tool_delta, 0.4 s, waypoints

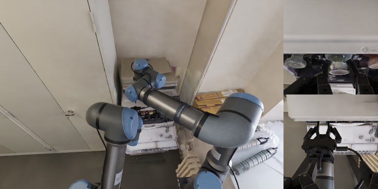R -7 708 614, 0 100 0, 99 0 10, 70. L -55 961 670, -8 71 70, 99 0 11, 36. Camera 983, 0 72 69, 100 0 0

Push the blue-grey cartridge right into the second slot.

R494507495500500500500 L502501503500500500465
